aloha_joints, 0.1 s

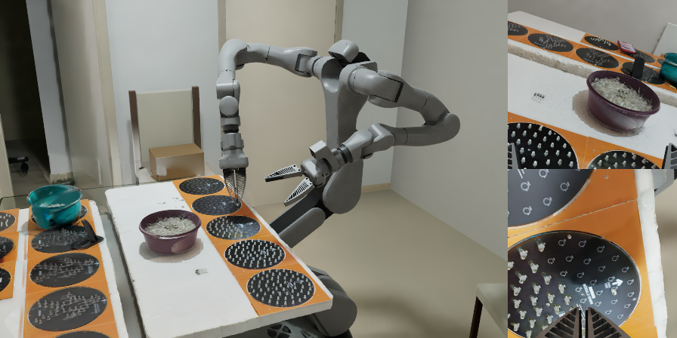R joints 19 -25 -115 -103 -79 43 -1, 448 105 116, 7 44 -90, -95 29 7, 4. L joints 155 0 -14 -167 -33 28 7, 364 264 204, 93 0 -37, 12 -95 29, 119. Camera 977 1675 840, -33 -88 -34, -94 35 0
[2.712, -0.008, -0.253, -2.917, -0.574, 0.486, 0.115, 0.99, 0.328, -0.433, -2.006, -1.799, -1.380, 0.743, -0.017, 0.03]

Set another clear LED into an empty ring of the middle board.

[2.712, -0.008, -0.253, -2.917, -0.574, 0.486, 0.115, 0.99, 0.351, -0.218, -2.001, -1.690, -1.556, 0.847, -0.213, 0.00]
